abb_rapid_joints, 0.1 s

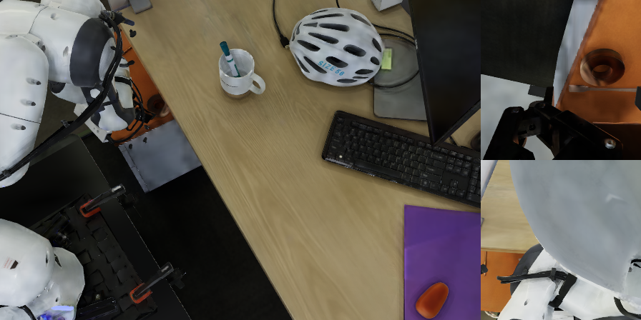R joints 39 70 7 -100 -113 152 140, 391 385 -107, 46 -2 -89, -13 99 -9, 88. Camera 235 -329 1167, 21 30 -93, 82 -57 0
MoveAbsJ [39.3,70.2,7.1,-99.5,-112.7,152.3,140.4], vmax, fine, tool0;
g_MoveTo 87.7;

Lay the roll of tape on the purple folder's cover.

MoveAbsJ [39.2,73.0,7.2,-95.7,-115.3,152.1,143.2], vmax, fine, tool0;
g_MoveTo 88.0;
